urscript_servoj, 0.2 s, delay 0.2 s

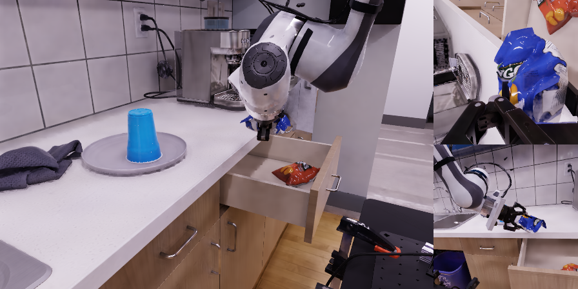R joints 12 12 -30 -144 -109 139 63, 458 -282 84, 29 -81 -52, -15 49 -86, 60. Camera 177 443 317, 48 -80 -36, -86 -51 0
servoj([0.2017, 0.2033, -0.5252, -2.5187, -1.9095, 2.4222, 1.1053])
rq_move(78)

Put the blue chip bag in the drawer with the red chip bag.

servoj([0.1109, 0.2076, -0.5891, -2.5174, -1.8591, 2.5396, 1.0391])
rq_move(87)
